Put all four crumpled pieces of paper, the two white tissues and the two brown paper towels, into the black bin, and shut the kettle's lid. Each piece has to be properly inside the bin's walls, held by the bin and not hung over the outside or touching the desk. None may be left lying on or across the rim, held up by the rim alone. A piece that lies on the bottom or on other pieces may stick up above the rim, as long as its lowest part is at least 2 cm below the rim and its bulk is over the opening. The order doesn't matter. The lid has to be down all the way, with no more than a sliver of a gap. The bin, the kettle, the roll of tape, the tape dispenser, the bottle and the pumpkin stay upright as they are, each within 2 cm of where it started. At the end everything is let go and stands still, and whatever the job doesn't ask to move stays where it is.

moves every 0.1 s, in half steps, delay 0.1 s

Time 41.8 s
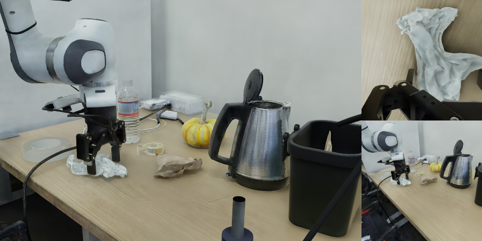C517 R454595459500600500550500586083e418442395

R502502500500500498460
R502502500500500498460
R500504500500500500460
R498502500500500500460
R500502500500500500460
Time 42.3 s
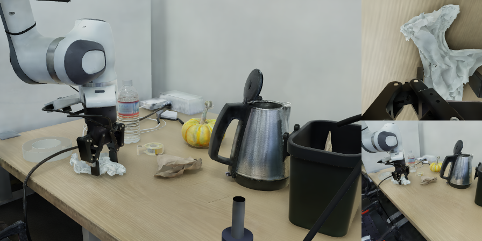C517 R454596459501600500551500586059e418442395

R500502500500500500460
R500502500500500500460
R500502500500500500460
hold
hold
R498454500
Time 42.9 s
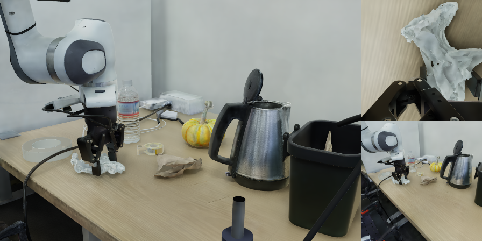C517 R454596459501600500551500586055e417441393

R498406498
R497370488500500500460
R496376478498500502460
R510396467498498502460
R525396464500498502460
